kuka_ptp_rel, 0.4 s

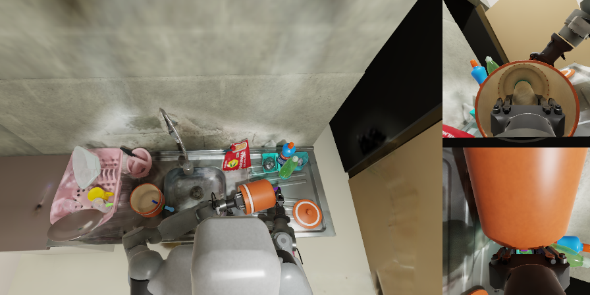R joints 67 -66 -140 129 -73 -19 -14, 379 -352 201, 91 -18 -38, 40 9 91, 33. L joints 37 -63 41 -92 -1 -16 5, 352 -220 199, 25 -97 -1, -87 -22 -45, 49. Camera 31 -9 1378, 47 -3 -88, -4 -100 1

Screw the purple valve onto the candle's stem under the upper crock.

R: PTP_REL {A1 -0.08, A2 0.03, A3 0.14, A4 -0.04, A5 0.15, A6 0.19, A7 0.12}
R: GRIP(20.6)
L: PTP_REL {A1 -1.81, A2 0.69, A3 3.15, A4 -0.45, A5 24.20, A6 0.71, A7 -9.95}
L: GRIP(37.4)
